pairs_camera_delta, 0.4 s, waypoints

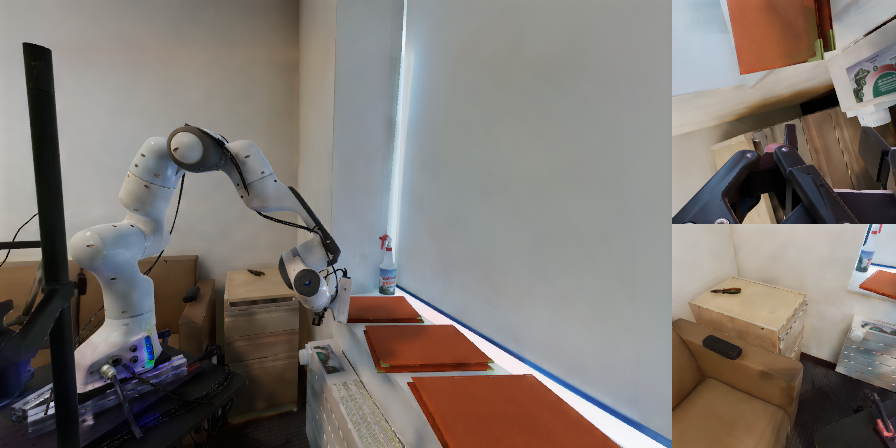R -46 309 1003, 8 49 87, -18 87 -47, 46. Camera 546, 3 -99 -11

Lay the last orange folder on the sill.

position x=+1 y=-2 z=+0 rotation rx=-0.1 ry=+0.5 rz=-0.1
